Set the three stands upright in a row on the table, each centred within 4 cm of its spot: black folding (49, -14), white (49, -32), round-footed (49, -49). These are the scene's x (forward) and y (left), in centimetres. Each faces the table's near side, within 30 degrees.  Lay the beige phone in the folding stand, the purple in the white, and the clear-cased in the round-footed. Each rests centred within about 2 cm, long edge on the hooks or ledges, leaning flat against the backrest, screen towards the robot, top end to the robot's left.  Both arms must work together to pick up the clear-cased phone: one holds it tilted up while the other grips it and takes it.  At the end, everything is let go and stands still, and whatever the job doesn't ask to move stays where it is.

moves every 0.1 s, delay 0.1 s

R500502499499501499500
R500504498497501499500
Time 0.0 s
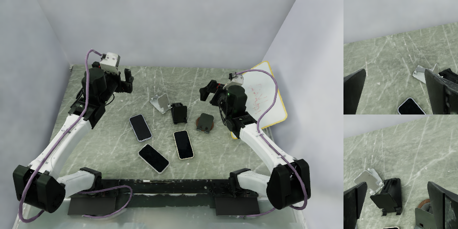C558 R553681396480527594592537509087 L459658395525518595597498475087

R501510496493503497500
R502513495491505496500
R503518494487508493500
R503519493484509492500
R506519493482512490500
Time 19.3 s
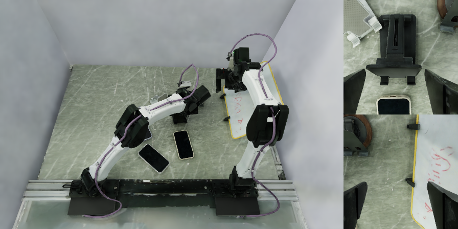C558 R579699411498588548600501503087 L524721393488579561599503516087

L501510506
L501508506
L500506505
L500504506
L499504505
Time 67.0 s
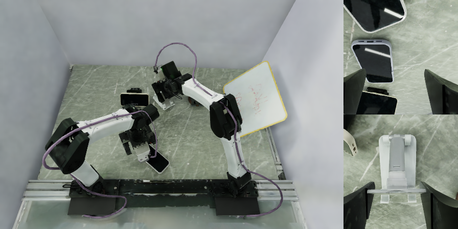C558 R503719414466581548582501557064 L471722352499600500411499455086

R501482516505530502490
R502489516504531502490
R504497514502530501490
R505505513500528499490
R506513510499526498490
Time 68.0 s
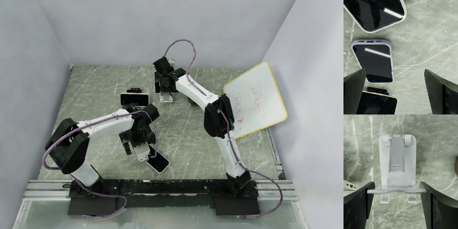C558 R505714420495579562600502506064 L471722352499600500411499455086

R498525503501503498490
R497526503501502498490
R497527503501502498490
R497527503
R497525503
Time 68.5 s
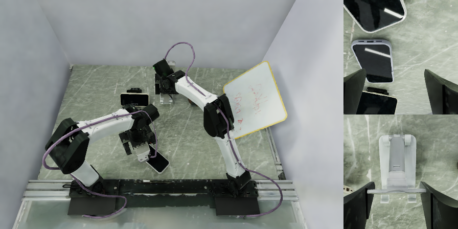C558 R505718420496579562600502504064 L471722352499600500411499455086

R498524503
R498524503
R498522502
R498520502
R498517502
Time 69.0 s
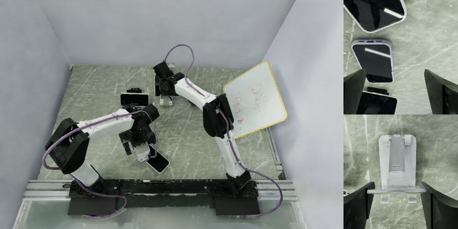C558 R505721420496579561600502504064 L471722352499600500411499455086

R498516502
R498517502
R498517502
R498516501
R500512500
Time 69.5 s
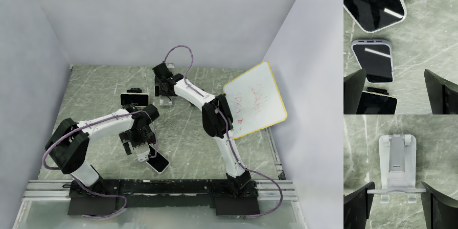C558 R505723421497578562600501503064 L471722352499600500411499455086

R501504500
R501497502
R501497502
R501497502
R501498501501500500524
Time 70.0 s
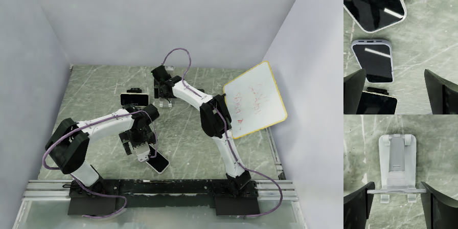C558 R504726421498578562600500503064 L471722352499600500411499455086

R501499500500500500524
R501494499500500500522 L502500504
R501490498 L503501508
R501477497 L509501517
R501465497 L515501525
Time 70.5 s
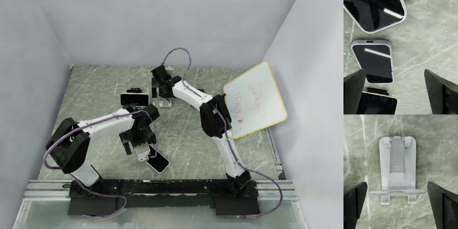C558 R504725421499577563600500503087 L471722353498600499411498455086

R511454497 L518502530
R521451497498501500500 L517504531
R526461493496501499500 L512504525
R535460492496501500500 L507506517
R541458492498501501500 L503509510
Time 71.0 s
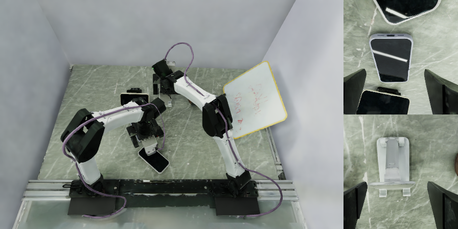C558 R507718421501579562600498501087 L478724362498600499411498455086

R547458489498501502500 L501512506
R540467488497500501500 L500511505
R538473488497499501500 L498512503
R536479486495498501500 L496512501
R541483483494497501500 L494513499
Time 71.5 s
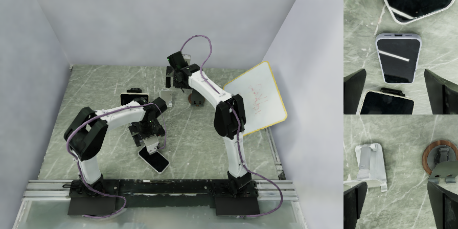C558 R524707422504578562600500494087 L480726364500600501411500455086

R531481485495496502500 L494512499
R534477486496497502500 L494510498
R535476486496497502500 L494508499
R540478483495497501500 L494508499
R532482483495497501500 L493507498
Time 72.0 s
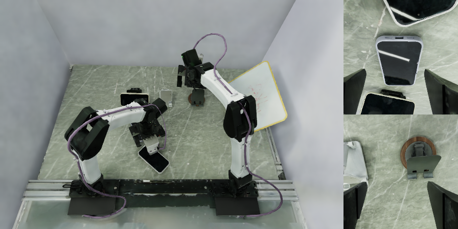C558 R537703420505580560600500491087 L480727364500600501410501455086

R534481483495497501500 L493507498
R534482482494497501500 L494506498
R536483480494496501500 L497504499
R535482480494496502500 L499502499
R534482481494497502500
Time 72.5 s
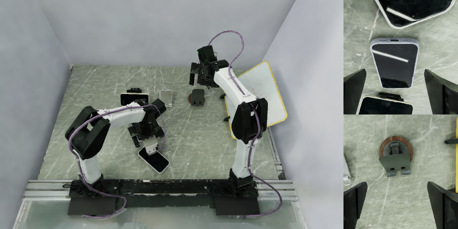C558 R552699419507581558599500488087 L478729364499600500410499456086

R527483482495496502500
R516488482495495502500
R511488483496495502500
R509488484496495502500
R509489484496495502500
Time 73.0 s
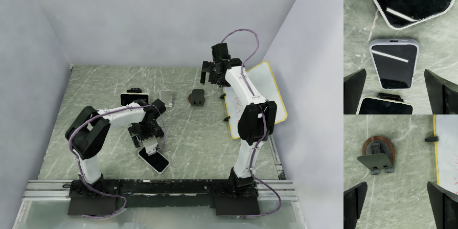C558 R563695418509582556599499485087 L478729364499600500410499456086

R508489484496495502500
R509488486497496502500
R508487486497496502500
R506487486497496503500
R505487486498496503500
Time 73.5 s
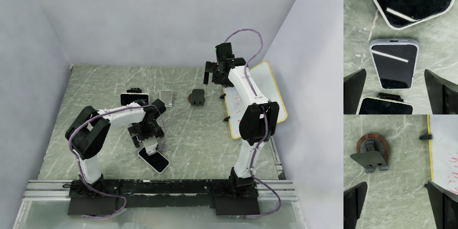C558 R567695417509584554599499486087 L478729364499600500410499456086

R503486487498496503500
R500486488499496503500
R498487488499496502500
R497488489499496502500
R497488489499496502500
R497488489499496502500
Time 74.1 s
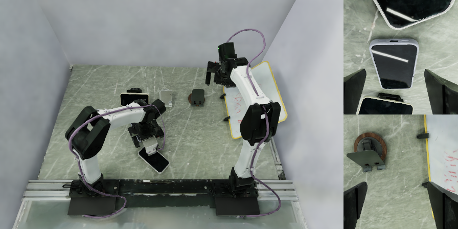C558 R569695416509584554599499485087 L478729364499600500410499456086

R497489490499496502500
R498492493499497502500
R499496497
hold
R500501503
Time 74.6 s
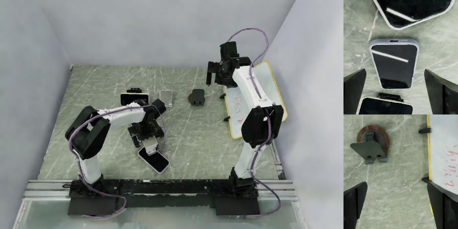C558 R568692413505585553599501489087 L478729364499600500410499456086

R500500504
R500500505
R500501504
R500502503
R500504502
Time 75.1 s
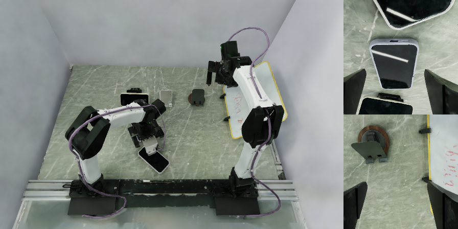C558 R568691413504585553599501490087 L478729364499600500410499456086

R500504502
R500504502
R500504502
R500504502
R500503502
R500502501
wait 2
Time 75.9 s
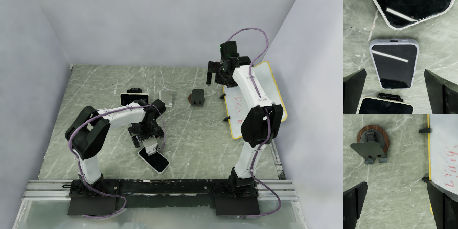C558 R568692413505585552599501489087 L478729364499600500410499456086

hold
L500502501
L501505501
L501506501
L501508501
L501510501
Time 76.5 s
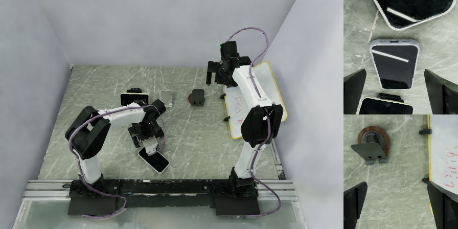C558 R568692414504585553599501490087 L479730364499600500410499456086

L501510501
L501509500
L500508500
L500506500
L500506499
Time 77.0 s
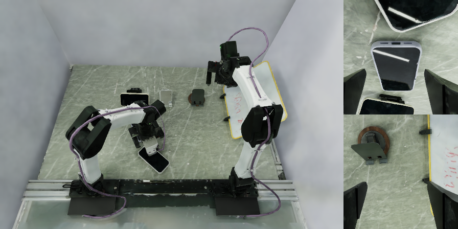C558 R568692414504585553599501490087 L479731364500600501410500456086

L500506499
L500505500
L500503500
hold
hold
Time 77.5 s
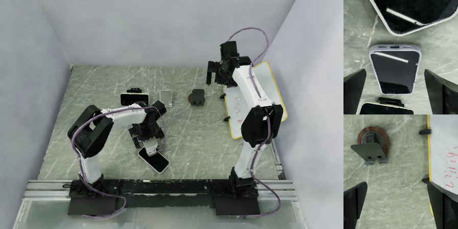C558 R568692414505585553599501489087 L479733364499600499410499456086

hold
L500501500
L500503500
L500505500
L500508499
L499510499
L499511499
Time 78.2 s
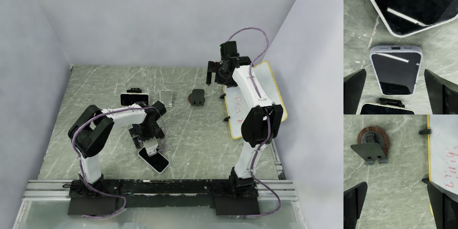C558 R568692414505585553599501489087 L479734364499600500410499456086

L500509500
L500509500
L500509500
L500508500
L499506500
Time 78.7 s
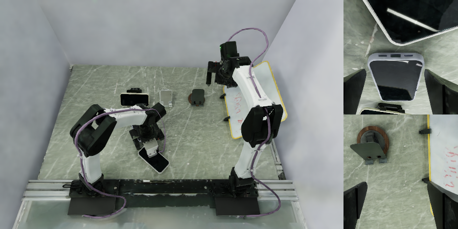C558 R568692413505585553599501489087 L479737364499600500410499456086

L500503500
hold
hold
L499501499
L499501499
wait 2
L499500499500500501460
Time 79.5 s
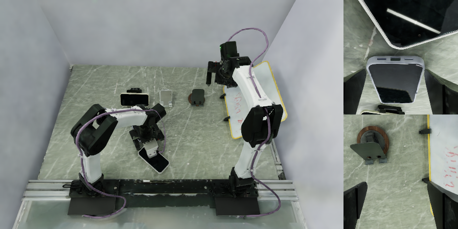C558 R568692413505585553599501489087 L479738364499600500410499456086

L499500500500500501460
L500500500500500500460
L500500500500500500460
L500500500500500500460
R498499498500498499500
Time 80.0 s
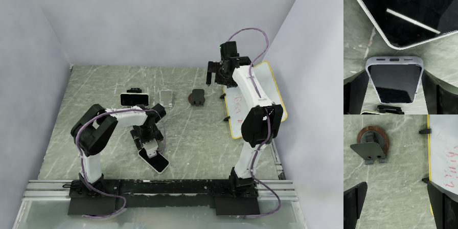C558 R568692413505585553599501489087 L479738364499600500410499456076

R496499496500496499500
R494498492501492497500
R493496489501489495500
R489493484502483493500
R485491482503479492500
R484492479503475490500
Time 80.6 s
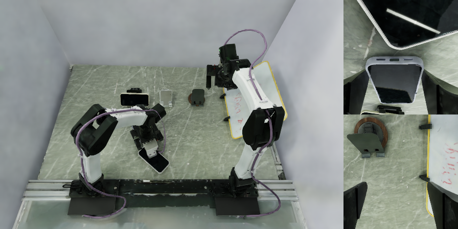C558 R567693409504585552600497498087 L479738364499600500410499456076

R484492478502473489500
R484493478502472488500
R483494477502471488500
R483496476502470488500
R483496476502470488500
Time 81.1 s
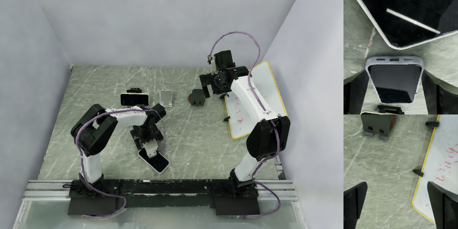C558 R562690398499584554595484527087 L479738364499600500410499456076

R483495477502470488500
R482496477501470488500
R482497477501470488500
R483498475500471488500
R484499473499471487500
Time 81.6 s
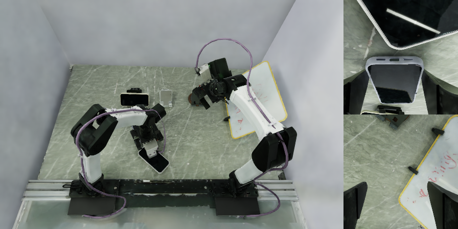C558 R556688389492583554578471555087 L479738364499600500410499456076

R484499472499471487500
R485501471498471486500
R487502470498471486500
R488502469498471485500 L500495500
R488502469498471485500 L500490500
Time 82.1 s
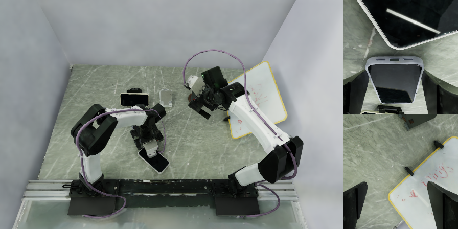C558 R550686379485584553551461577087 L479738364499600500410499456076

R488502469498472485500 L503480501501499499490
R489503470498472485500 L505469502502499499490
R490504470497472484500 L511466508507494496490
R490504469497472484500 L518464516513490492490
R489503469497472484500 L525465524519486489490
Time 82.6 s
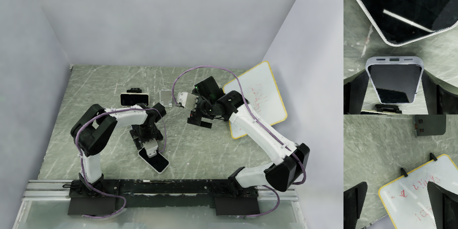C558 R545685368480585548517455587087 L478736363497600498412497453076

R490504469498472484500 L530465529522483487490
R491504469498473484500 L532466534525481486490
R492504469498473483500 L532465537526480485490
R492503469498473483500 L533462540528479484490
R492503469498473483500 L533460540529479483490
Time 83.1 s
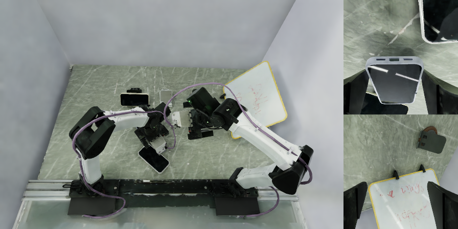C558 R539684357478588542481454587087 L485732368504599515422512439076

R492502470498473483500 L534458541530479483490
R492501470499473484500 L534458541530479483490
R492500470499473484500 L534457541530478482490
R492498471500473484500 L534457542530478482490
R492496471500473484500 L534458543530478482490
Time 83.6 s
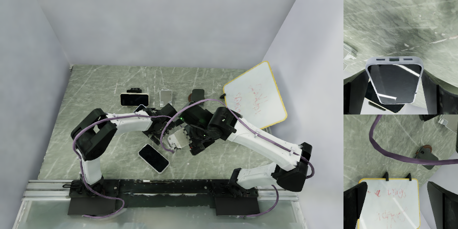C558 R535684346480591535447459575087 L493728376510591539438536430076

R491495472500473485500 L535459543530478482490
R490493473500474485500 L534459542530477482490
R489494473500474485500 L534457542530477482490
R489495473500473484500 L534454542530477482490
R489498473500473483500 L533452541531477481490
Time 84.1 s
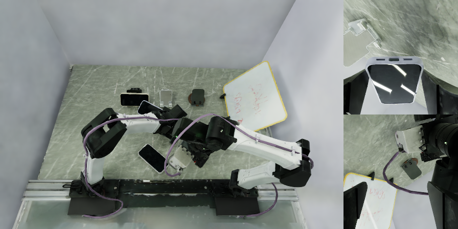C558 R530682335481593531421467552087 L502724385509579561459559430076

R490499473500473483500 L530452538530477482490
R490500473500473483500 L527453535530478482490
R493510473501473483500 L524455531528480484490
R496520474502473483500 L521456528526481484490
R501534478502475485500 L517457524523484486490
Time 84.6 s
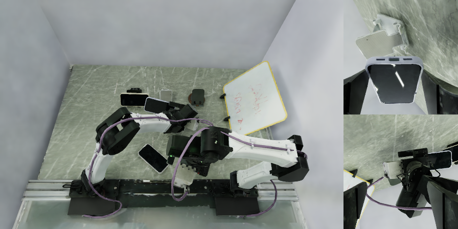C558 R525682324484595526405478523087 L511720394502562578480577440076

R506546482502477485500 L515458520520486487490
R506547485502479489500 L513460517518489489490
R502543486502480493500 L512462514516490490490
R499542486502480494500 L511465512515492491490
R498540487502481495500 L510467511514493491490
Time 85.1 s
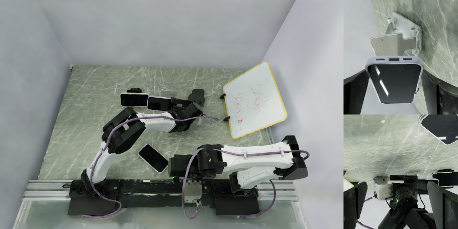C558 R529699318491596525400492498087 L514717398497553585491584447076

R498538488502483495500 L509468510513494492490
R498533489502484495500 L509468509512494492490
R498528490501486496500 L509468508511495493490
R499520492501489496500 L509468508511495493490
R500517493501491496500 L508468507510496493490
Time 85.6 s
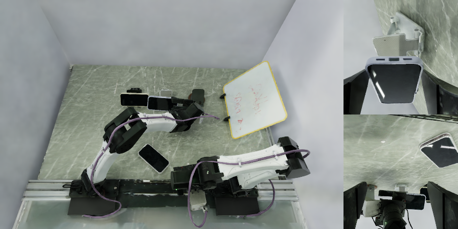C558 R529712314491596525402496480087 L514716399496551586493586449076

R501515494501492496500 L507472506509496494490
R503515495501492495500 L504480504507497495490
R504514495501493495500 L500488502504498497490
R503512496501493495500 L499494501
R504512495501494495500 L499497500
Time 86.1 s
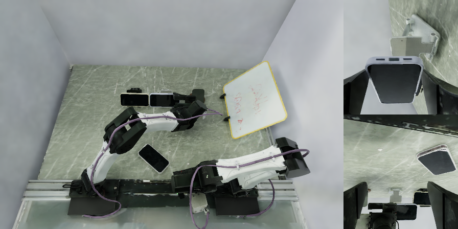C558 R529717313489596525404496474087 L516710401496543590499590457076

R505513496501494494500 L499498500
R505512496501494494500 L499498500
R505510497501495494500 L499498500
R505508498501496494500 L499498500
R505506498501497494500
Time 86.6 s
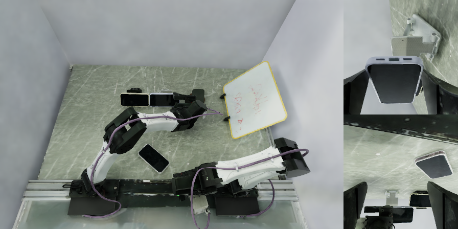C558 R528719312488596525405496470087 L516709401495543590500590457076

R506506498501497494500
R506506498501497494500
R507506499501497494500
R506505500501498494500
R505503500501499496500
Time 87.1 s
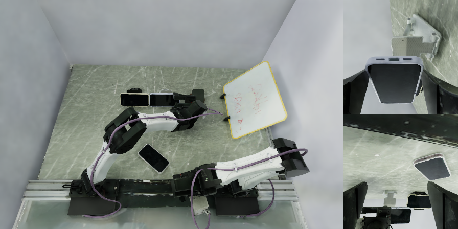C558 R528720311489596525405498468087 L516709401495543590500590457076

R504501500
R502500500
L500503499
L500504499
L500504499
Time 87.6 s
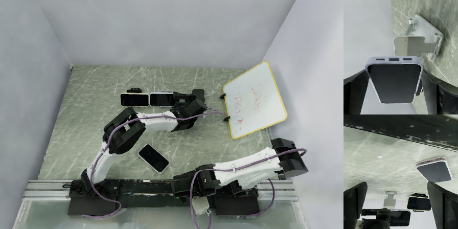C558 R529721311492596526406501467087 L516708401496543590501590457076

L500503499
L499503499
L499503499
L499503500
hold
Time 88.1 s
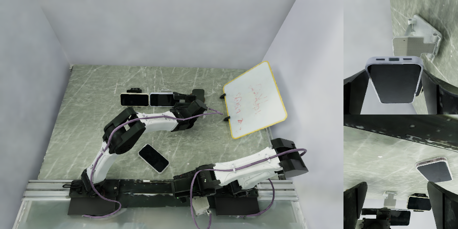C558 R530721311492596526406501467087 L516709401496543590500590457076

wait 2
L499503504
L499504508500499501490
L501508514
L503511520
L505515527501499500490
L506519533
L506521533
L507519531502499500490
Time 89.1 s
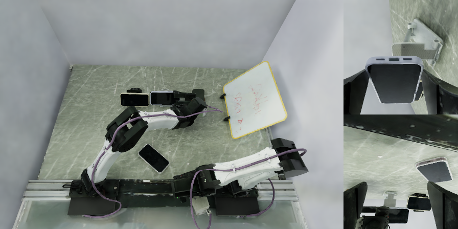C558 R530721311492596526406501467087 L517711406496544590501590456076

L508515528
L509512526
L507512523
L505513520
L503515517
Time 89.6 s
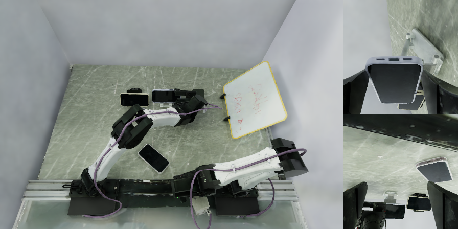C558 R530721311492596526406501467087 L519716412495543590501590457076

L502516515
L503516514
L503516513
L502516513
L502517512
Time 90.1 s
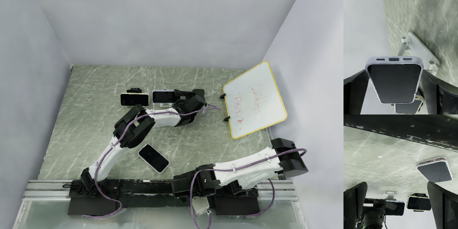C558 R530721311492596526406501467087 L519720413495543590500590457076

L501518511
L501519510
L502519508
L502520505
L502520504500500501490
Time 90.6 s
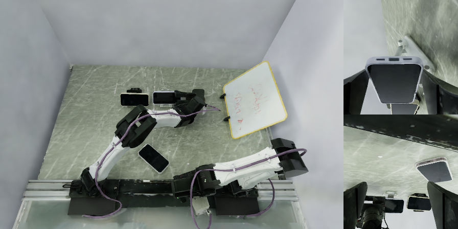C558 R530721311492596526406501467087 L519722414496543590501590457076

L502520504499500501490
L501519503497500501490
L501518502496500500490
L500516503496499500490
L498513505496499500490
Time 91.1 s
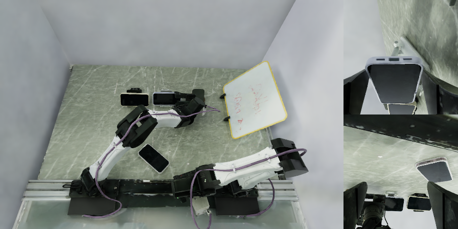C558 R530721311492596526406501467087 L519725414496544590501590456076

L499509506497499500490
L500507507
L500505507
L500504508
L501504506499499499514
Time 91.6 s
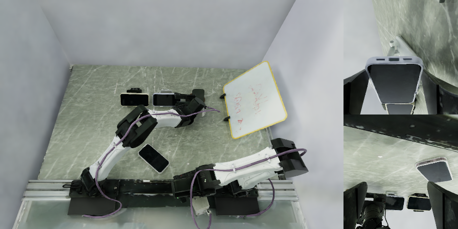C558 R530721311492596526406501467087 L519726413496547588500588453076

L503503505500499499512
L503503505500499499511
L502505503
L500507503
L500507503
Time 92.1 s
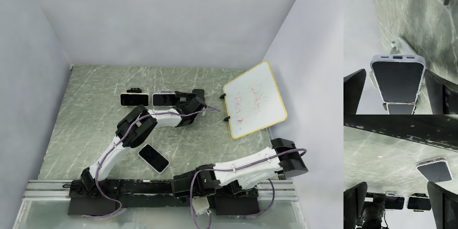C558 R530721311492596526406501467087 L520725413496547588500588453086

L500507503
L500507503
L500507502
L500508502
L500507502
L500507502
L499506501
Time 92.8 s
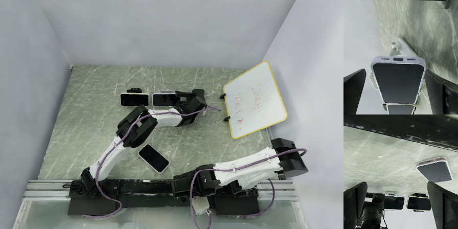C558 R530721311492596526406501467087 L520725414496547588501588453086

L498505500
L498503500
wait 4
L499497496
L499493492
L500485483
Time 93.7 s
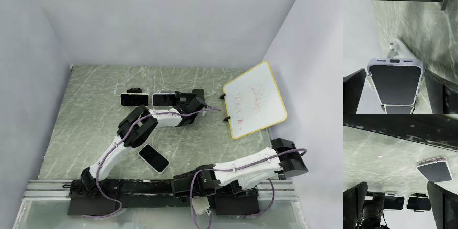C558 R530721311492596526406501467087 L520726414495547588501588453086

L500476474
L499470467499497499500
L498460463498493496500
L495466463497487492500
L490474465495482489500
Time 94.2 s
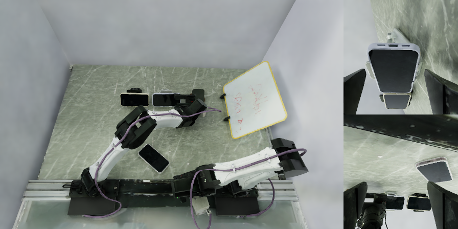C558 R530721311492596526406501467087 L518724408492550586504587451086

L486480469494478487500
L483484469493476486500
L480489468493475487500
L477496467491474489500
L476502465490474490500
